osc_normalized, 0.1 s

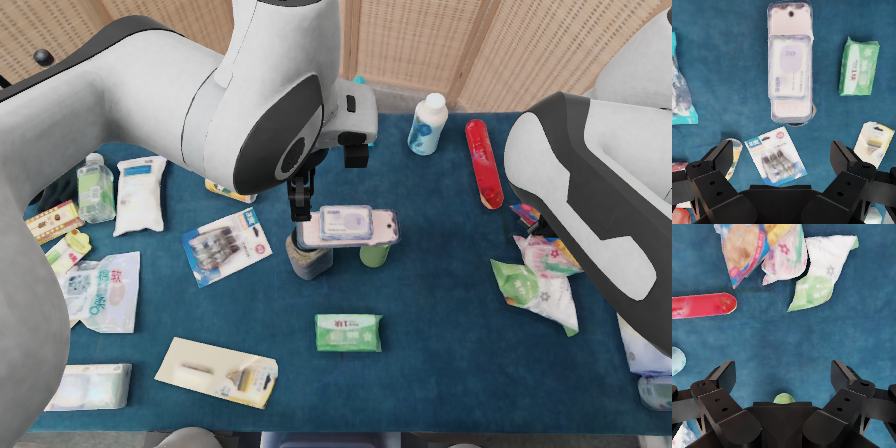R 430 -291 272, 0 0 -100, -100 -4 0, 85. L 421 58 309, 1 4 -100, -100 -9 -1, 85. Camera 146 -6 839, 38 2 -92, 5 -100 0

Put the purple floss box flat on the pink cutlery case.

[0.000, 0.000, 0.000, 0.000, 0.000, 0.000, -1.00, 0.000, 0.000, 0.000, 0.000, 0.000, 0.000, -1.00]
